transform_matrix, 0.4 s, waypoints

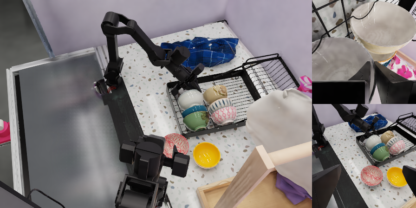R 35 -253 357, 50 70 -51, 82 -57 1, 83. L 338 43 111, 51 -72 -48, 66 -3 75, 3. Camera -89 -564 1065, 19 53 -83, 94 -34 0
right matrix: 0.286 0.819 0.497 0.035 0.419 -0.573 0.704 -0.253 0.862 0.007 -0.508 0.357; gripper: 0.083
left matrix: 0.551 0.661 0.510 0.338 0.697 -0.027 -0.717 0.043 -0.460 0.750 -0.475 0.111; gripper: 0.003

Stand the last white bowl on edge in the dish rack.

right matrix: 0.287 0.820 0.496 0.035 0.419 -0.573 0.704 -0.253 0.861 0.006 -0.508 0.357
left matrix: 0.553 0.661 0.508 0.338 0.729 -0.089 -0.679 0.042 -0.403 0.746 -0.531 0.108; gripper: 0.000
